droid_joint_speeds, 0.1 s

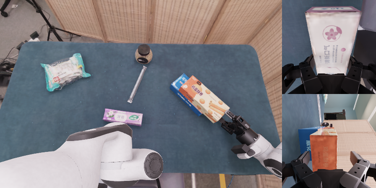R joints -29 37 -17 -135 92 82 55, 457 -362 89, 68 73 -3, 2 2 100, 85. L joints 15 9 -56 -161 43 142 -35, 227 80 29, 1 39 -92, -100 2 0, 63. Camera 241 -5 842, 35 3 -94, 9 -100 0

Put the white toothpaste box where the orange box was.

[-0.02, -0.19, -0.15, 0.11, -0.45, -0.07, -0.11, 0.00, 0.02, -0.02, -0.03, 0.00, -0.02, 0.00, 0.05, 0.74]
